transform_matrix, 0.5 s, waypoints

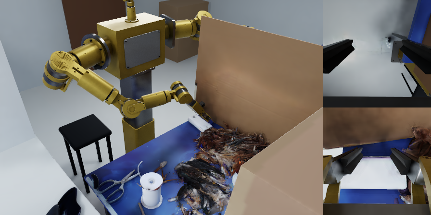R 304 240 39, 9 61 -79, 99 -14 0, 60. L 349 489 143, 0 2 -100, 1 -100 -2, 91. Camera 1036 -784 966, -61 55 -56, 67 74 0
right matrix: 0.112 0.990 0.091 0.304 0.777 -0.144 0.613 0.240 0.619 0.002 -0.785 0.039; gripper: 0.060
left matrix: 1.000 0.006 -0.002 0.349 0.006 -1.000 0.022 0.489 -0.002 -0.022 -1.000 0.143; gripper: 0.091

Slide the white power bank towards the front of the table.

right matrix: 0.119 0.989 0.083 0.301 0.817 -0.145 0.558 0.219 0.564 0.001 -0.826 0.038; gripper: 0.062
left matrix: 1.000 0.006 -0.001 0.349 0.006 -1.000 0.021 0.489 -0.001 -0.021 -1.000 0.143
